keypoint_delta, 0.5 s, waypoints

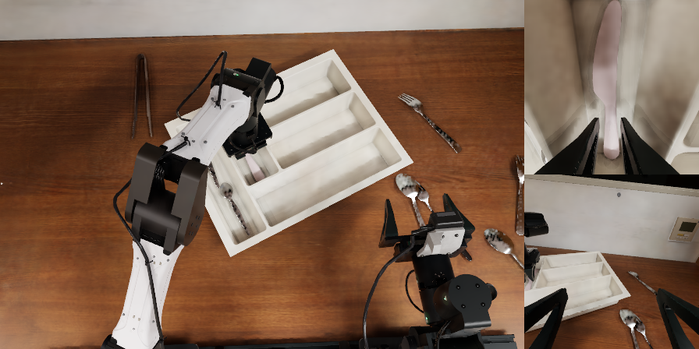R 266 698 224, -7 8 99, 99 -10 8, 94. L -32 868 401, 1 100 0, 88 0 47, 24. Camera 894, 0 93 37, 100 0 0

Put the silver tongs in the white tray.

R500500500500500500500500500 L497435494499499509507502514
